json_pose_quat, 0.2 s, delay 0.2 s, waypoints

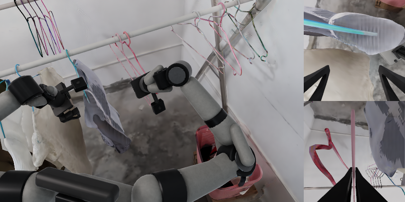R 426 18 1180, 49 52 -70, -72 69 0, 5. L 283 248 1165, 33 -1 -94, -65 -73 -22, 89. Camera -64 -236 1779, 56 25 -79, 28 -95 -11
{"right": {"position": [0.426, 0.018, 1.180], "rotation": [0.355, -0.362, 0.848, 0.153], "gripper": 0.005}, "left": {"position": [0.283, 0.248, 1.165], "rotation": [0.057, -0.917, 0.362, -0.157], "gripper": 0.089}}

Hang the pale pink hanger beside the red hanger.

{"right": {"position": [0.425, 0.014, 1.221], "rotation": [0.357, -0.360, 0.848, 0.156], "gripper": 0.000}}
